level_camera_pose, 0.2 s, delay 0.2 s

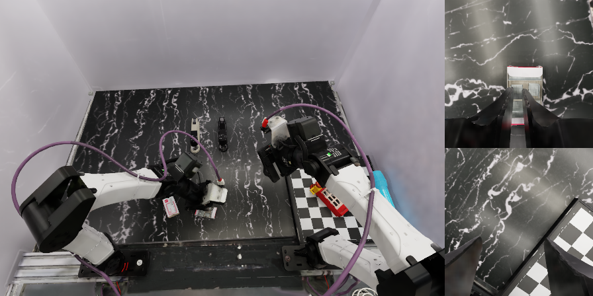R 140 661 370, -40 76 51, 79 1 61, 64. L -65 801 291, 65 75 -13, -19 -1 -98, 11. Camera 835, -2 84 55, 100 2 0
R535665342460576551579501561064 L484700323565575487481499402011

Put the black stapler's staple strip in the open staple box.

L484701323564575487482499402005
